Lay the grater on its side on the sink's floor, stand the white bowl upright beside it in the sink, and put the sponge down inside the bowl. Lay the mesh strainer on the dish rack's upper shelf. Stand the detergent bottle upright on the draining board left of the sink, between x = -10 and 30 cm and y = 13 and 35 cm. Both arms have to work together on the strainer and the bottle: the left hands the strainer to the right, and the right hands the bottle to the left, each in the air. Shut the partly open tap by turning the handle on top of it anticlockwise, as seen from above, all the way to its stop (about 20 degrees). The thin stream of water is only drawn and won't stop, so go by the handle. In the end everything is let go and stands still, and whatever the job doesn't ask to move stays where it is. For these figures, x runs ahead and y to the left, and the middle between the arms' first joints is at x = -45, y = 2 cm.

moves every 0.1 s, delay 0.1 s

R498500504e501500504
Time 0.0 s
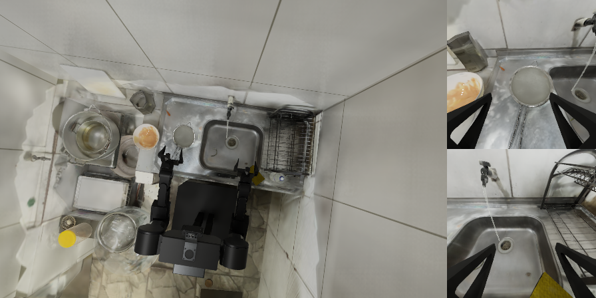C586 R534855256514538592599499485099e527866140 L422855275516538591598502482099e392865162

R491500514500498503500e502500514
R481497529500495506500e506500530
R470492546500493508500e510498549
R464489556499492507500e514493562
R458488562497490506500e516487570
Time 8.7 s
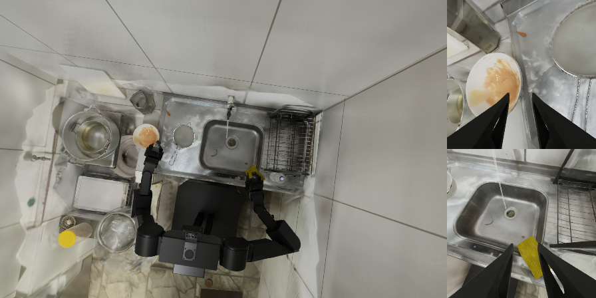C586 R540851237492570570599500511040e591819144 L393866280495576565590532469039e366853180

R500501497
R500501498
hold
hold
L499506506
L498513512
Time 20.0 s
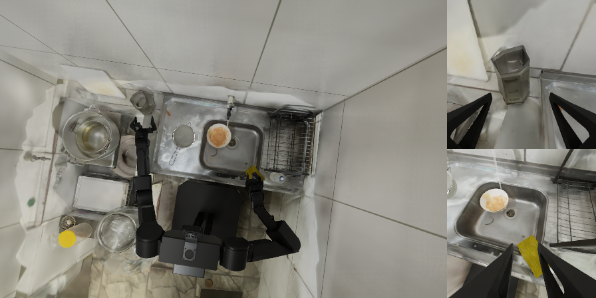C586 R540851237492571570599500511040e591819143 L373860326493526596600500507099e371847201

L491503516
L495500507
L498501500
hold
hold
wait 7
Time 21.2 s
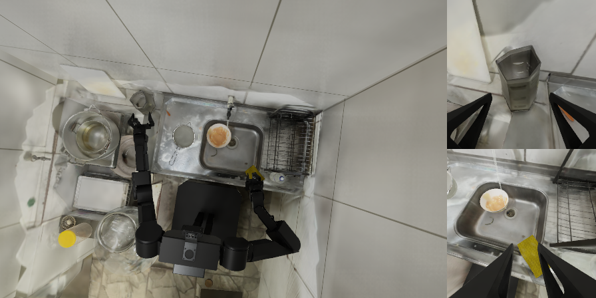C586 R540851237492571570599500511040e591819143 L370860330492526596600500509099e372844207

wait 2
L498503510
L497506520501499500500
L496506525
L500503525
L502506522
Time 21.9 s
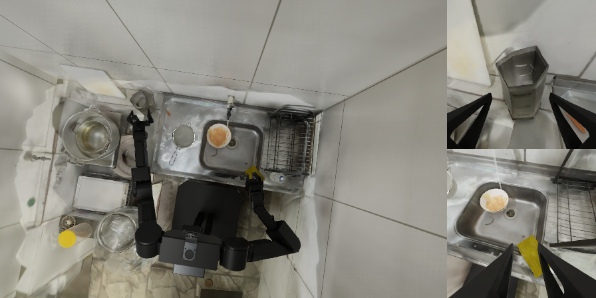C586 R540851237492571570599500511040e591819143 L367861338490524597600501510099e372840213

L501509520
L504508512
L506505505
L509503501500501499460
L509503501500501499460
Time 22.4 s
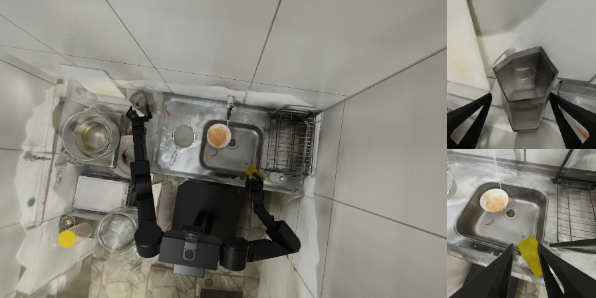C586 R540851237492571570599500511040e591819143 L366863342490525596599501510086e373834220

L509503501500501499460
L509503501499501499474
L509504501499501499481
L509503501499501499482
L508503501499501499482
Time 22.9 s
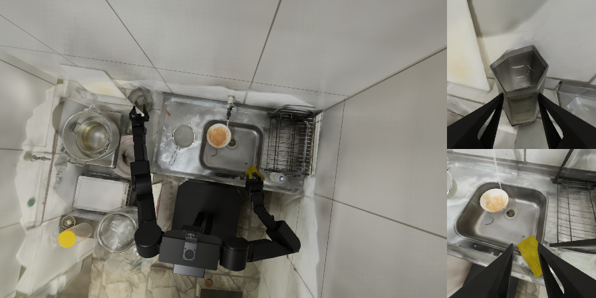C586 R540851237492571570599500511040e591819143 L366862342490524597599501511059e374834220

L509503501
L508503501
L508503501
L508503501
L508503501
L508503501
L508503501
L508503501
L508503501
L508503501
L508503501
L508503501
L508503501
L508503501499501499540
L508503501499501499540
L507502501500501499534
L499498501501500500514
L493496500
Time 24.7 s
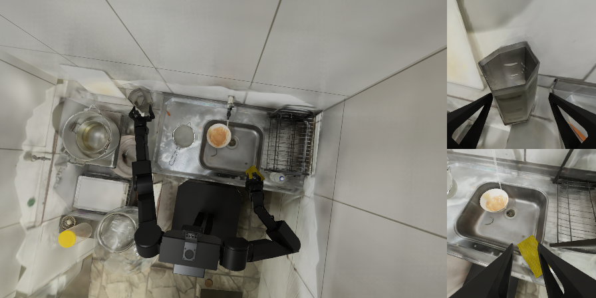C586 R540851237492571570599500511040e591819143 L369864343492526596600500509098e375835221

L495497500
L497496500
L497496500
L499495499498494500500
L500493497496489499500
L512486497496488498500
L522489496495487496500
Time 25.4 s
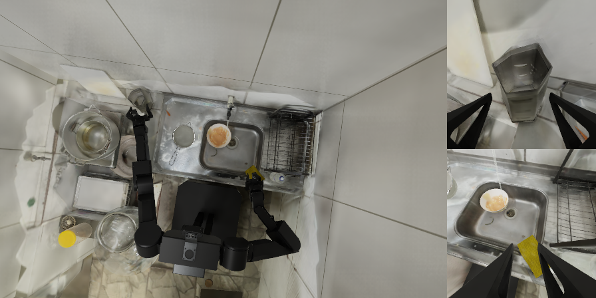C586 R540851237492571570599500511040e591819143 L366861342477532592597501524099e378836221

L522493494495487496500
L517493494495486497500
L513492496496488497500
L514490500497491497500
L511488503500495498500
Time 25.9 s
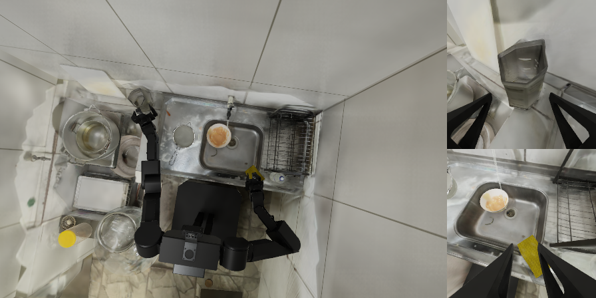C586 R540851237492571570599500511040e591819143 L370860338458543580589502546099e386838223

L509490504
L505498501
L505501500
L505501500
L505501500
L505501500
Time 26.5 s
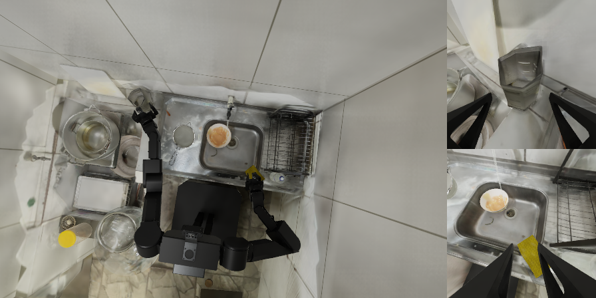C586 R540851237492571570599500511040e591819143 L372858339457542580588500547099e388837225

L503500500
hold
hold
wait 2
L493503507
L486506515500501500500
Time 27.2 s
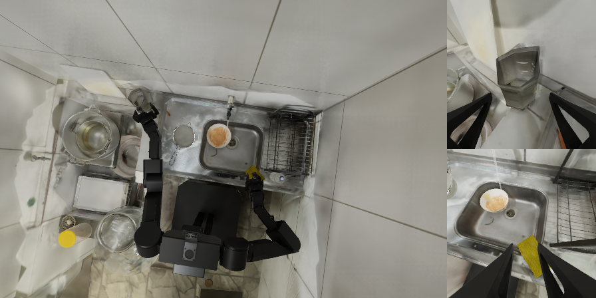C586 R540851237492571570599500511040e591819143 L372857340457541581588500547099e389836226

L483510518
L482511517
L481511512497498500500
L484513509496499499500
L489511506
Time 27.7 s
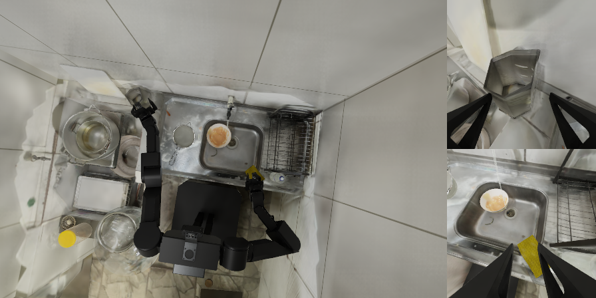C586 R540851237492571570599500511040e591819143 L369860348459540582589500545099e389827233

L489510503
L492507500
L493504499
L493501499
L494500499
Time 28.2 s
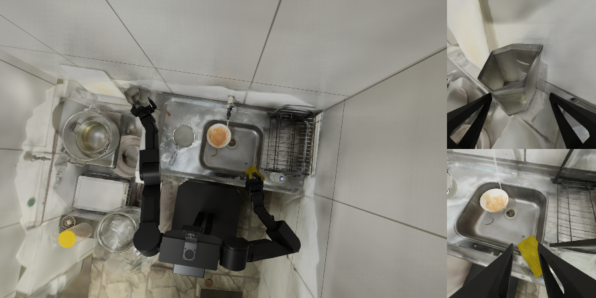C586 R540851237492571570599500511040e591819143 L368863349459542581589500545100e389822237

L493499500
L493498500
L493498500
L495498500
hold
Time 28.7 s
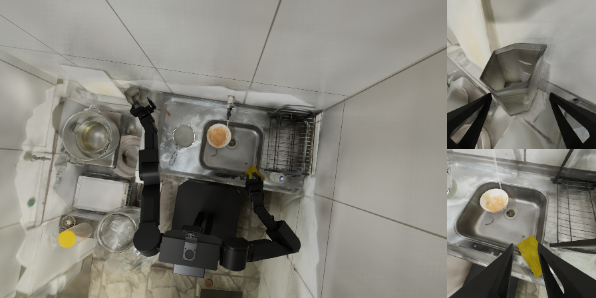C586 R540851237492571570599500511040e591819143 L366862349458542580589500546100e389823236

hold
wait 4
L503496493
L505493485
L502487484504506503500
L498492484503511503500
